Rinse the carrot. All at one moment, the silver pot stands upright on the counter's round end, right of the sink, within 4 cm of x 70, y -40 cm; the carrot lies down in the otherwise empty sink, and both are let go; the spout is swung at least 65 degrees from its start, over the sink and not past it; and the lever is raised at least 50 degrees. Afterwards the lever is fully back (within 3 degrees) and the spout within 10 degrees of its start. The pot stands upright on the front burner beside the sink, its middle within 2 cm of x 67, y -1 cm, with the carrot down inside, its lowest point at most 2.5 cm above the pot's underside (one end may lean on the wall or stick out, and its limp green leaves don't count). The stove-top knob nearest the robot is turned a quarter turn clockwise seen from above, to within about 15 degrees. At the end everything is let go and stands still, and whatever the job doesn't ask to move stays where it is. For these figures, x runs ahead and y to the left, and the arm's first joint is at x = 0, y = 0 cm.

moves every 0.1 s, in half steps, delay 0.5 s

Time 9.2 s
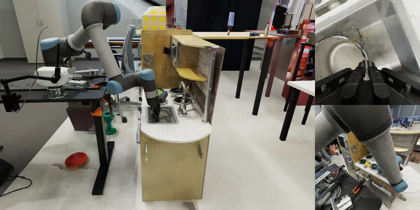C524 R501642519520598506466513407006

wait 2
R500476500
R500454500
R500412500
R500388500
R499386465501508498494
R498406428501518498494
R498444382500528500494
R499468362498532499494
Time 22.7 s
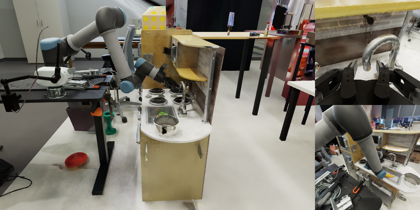C524 R535603547584550477474500404038

hold
hold
hold
hold
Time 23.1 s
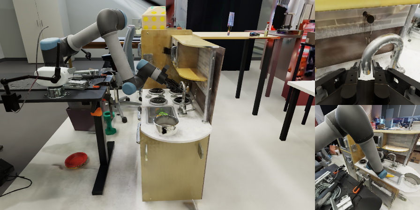C524 R538605546584550477473500404023

hold
R488498498500490500500
R474498496500480500500
R464496490500472500500
R464492487500474500500
R465490483500474500500
R466490479500474500500
R467490474498472499500
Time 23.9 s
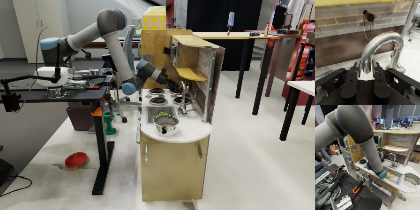C524 R537606546584550479476500403023

R468490473498472499500
R467490464498468499500
R468490457500464500500
R473490448500458500500
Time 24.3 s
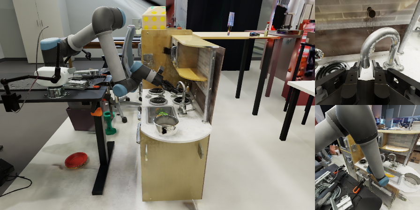C524 R530606545586551494493500400023

R479488445500456500500
R487488444498458499500
R493488447498462499500
R499488465498478499513
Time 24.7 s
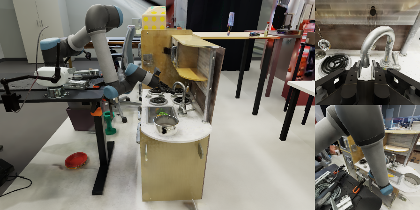C524 R524605540586550511512500401023

R500488482498490499513
R501488496498500499512
R501490496
R501490496
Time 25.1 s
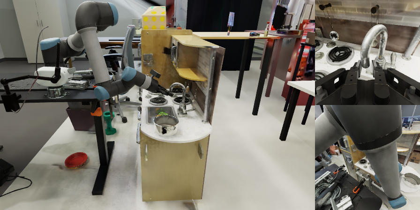C524 R520605531579551533538501408023

R501492496
R501494498
hold
hold
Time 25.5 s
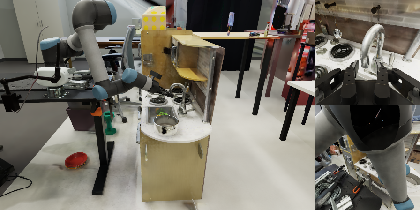C524 R520605528577551539545500411036

hold
hold
R482488490500500500506
R465478483500500500506
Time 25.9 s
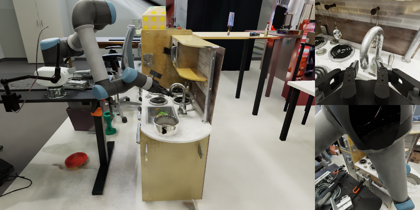C524 R520604528577551538545500410036

R439460464501500498506
R425452452
R464480419
R514516397
R568548398510502513500
R581556420520502525500
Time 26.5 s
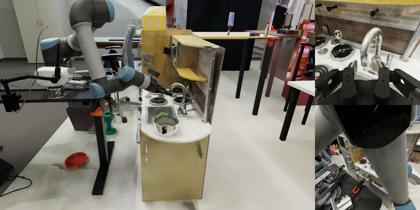C524 R516601526577550538545500410041

R595556465538504545500
R598554496547506556500
R600548522555506565500
R597548525555506565500
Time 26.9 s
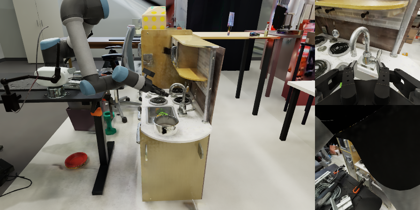C524 R512599511577550539544501410042

R581540525546504554500
R564534520536504544500
R534522513519502524500
R515516507507502511500
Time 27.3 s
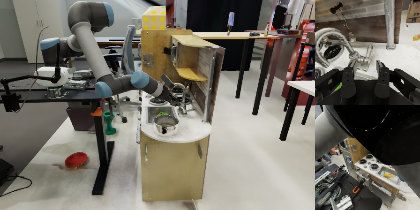C524 R529607504563560550537533413042

R499512504
R500508503
R500504503
R500504503
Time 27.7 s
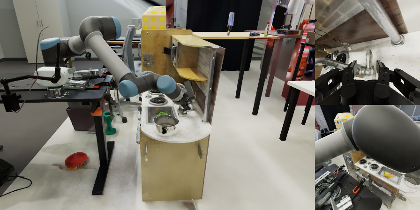C524 R543612508545562565519564426042

R500504503
R502504501
hold
hold
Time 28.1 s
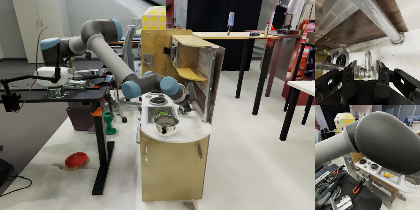C524 R544614508544562565517566426042

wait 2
R510516513
R519530524
R527538533503500500495
R528536532501500498495
R527532530501500498492
R522528529
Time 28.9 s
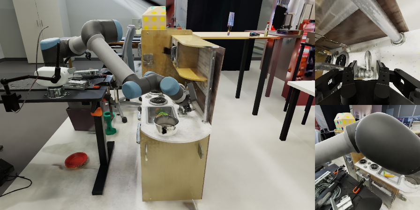C524 R544614508544562565517566426042

R509506518496490492488
R499486507493482484490
R490472499487466466491
R488466495485458456500
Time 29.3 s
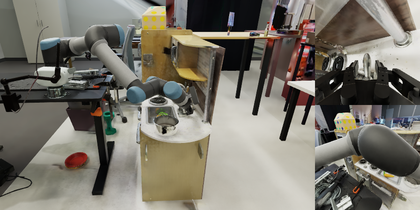C524 R548620513544561566517567427037

R481466494482450448500
R481464492480450446500
R477468493480450446500
R477468491480450446500
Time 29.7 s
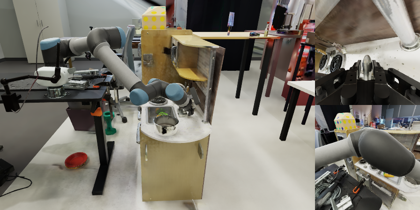C524 R550623517543561567523564427025

R480474493484458457500
R485478490487468466500
R494484492493484481500
R498490493498494490500
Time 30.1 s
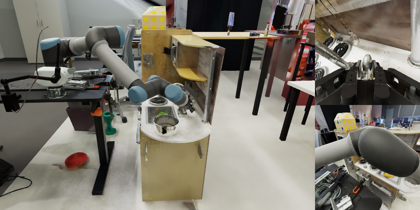C524 R546619518539555574564542435024

R501492496
R501492496
R501494496
R501494496
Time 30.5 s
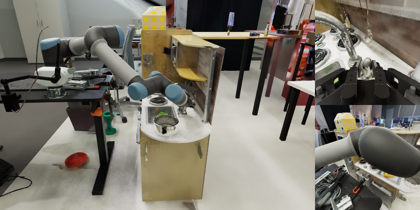C524 R542616517534553578586517451024

R501494496
R501494496
R500496497
hold
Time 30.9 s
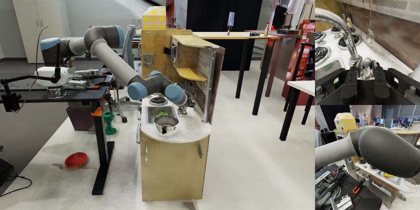C524 R542616517534553578587515452024

hold
hold
hold
R507502501504512511500
R514504502507522522500
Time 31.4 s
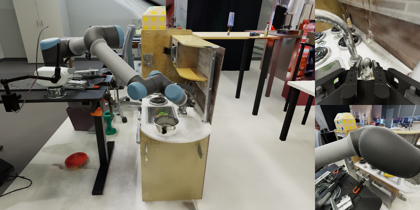C524 R542615516534552578587515452024

R524510502515540541500
R529514503517548551500
R529524506522556558500
R525530508522556558500
R519534508521554555500
R515538507518550552500
R508536506513532534500
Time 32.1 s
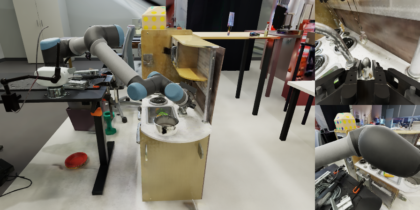C524 R545615516538554575574531440024

R504532508509518521500
R501528508504506508500
R501524508503504505500
R500520506
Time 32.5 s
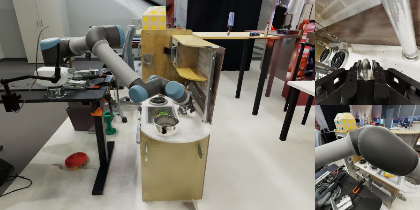C524 R549618516543558569539557427024

R498514506
R499512504
R498512506
R499510504
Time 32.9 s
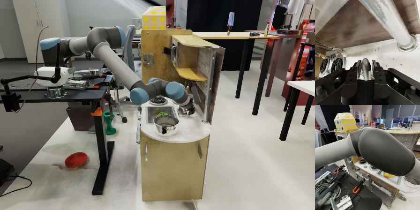C524 R551622516544561566518566427024

R497508503
R497506503
R499504502
R499504502
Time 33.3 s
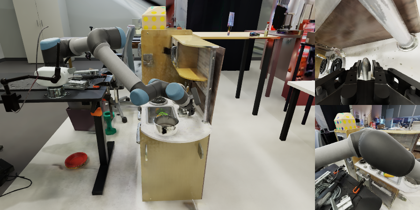C524 R551623516544561566517566427024

hold
hold
hold
R500500500500500500508
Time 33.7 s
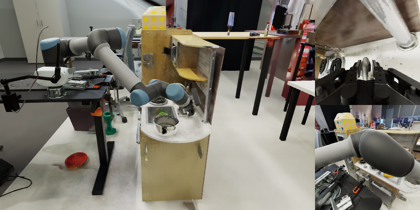C524 R551623517544561566517566427024

R499498502499500502508
R489482485499500502509
R478466468
R454442446495496490500
R437430438490494484500
R403426447477484459500
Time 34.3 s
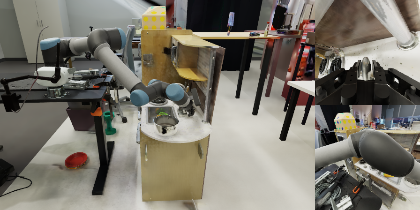C524 R551624517544561566517566427028

R383428458467476443500
R370430476459474431509
R375426486456480434509
R397430525459498447508
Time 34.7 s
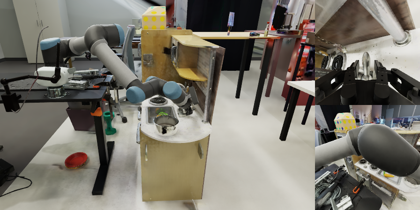C524 R545619511544562565519565426033

R418434556463514458500
R447448584472526468500
R462458588475526471500
R499484572486516483500
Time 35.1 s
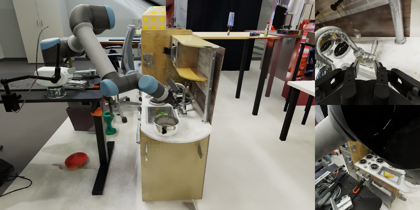C524 R524608505555557560547538420038

R523502553492506494500
R526510525
R509502511
R501496498
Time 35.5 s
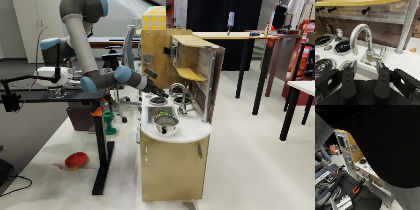C524 R511599514572553545548509413042

R501496498
R501496498
R501496498
R501496498
